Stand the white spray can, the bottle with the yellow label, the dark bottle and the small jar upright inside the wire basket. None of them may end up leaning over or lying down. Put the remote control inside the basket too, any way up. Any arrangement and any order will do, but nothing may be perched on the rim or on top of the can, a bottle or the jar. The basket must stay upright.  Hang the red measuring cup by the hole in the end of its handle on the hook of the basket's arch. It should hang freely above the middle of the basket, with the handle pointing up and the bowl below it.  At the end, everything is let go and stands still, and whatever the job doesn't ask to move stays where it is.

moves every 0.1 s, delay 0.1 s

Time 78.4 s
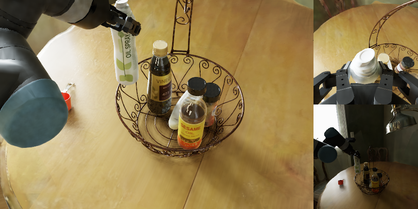C550 R485601380540571558582500443049

R536552456
R536561469
R529559481
R522554488
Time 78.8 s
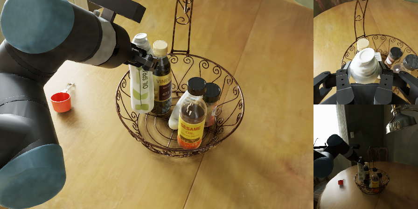C550 R493613372540571558582500443049

R514538493
R508524496
R504513497
R502506498
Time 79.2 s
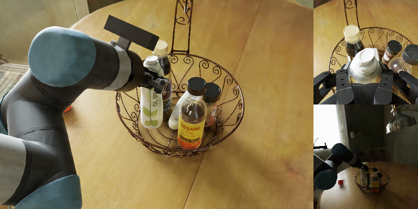C550 R496622371540571558582500443049

R501503498
hold
hold
hold
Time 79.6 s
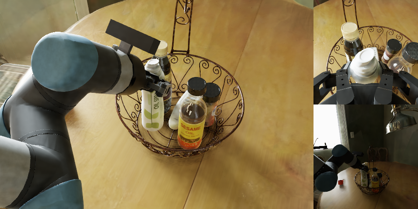C550 R496623371540571558582500443049

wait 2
R499505501
R499512501
R499517501
R499520501
R499519501
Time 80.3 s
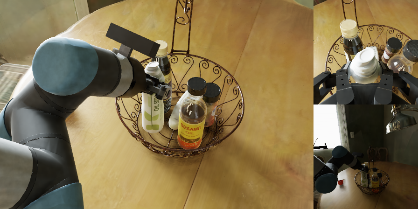C550 R496625370540571558582500443049

R499516501
R499512501500500500524
R499508501500500500524
R499505502500500500524
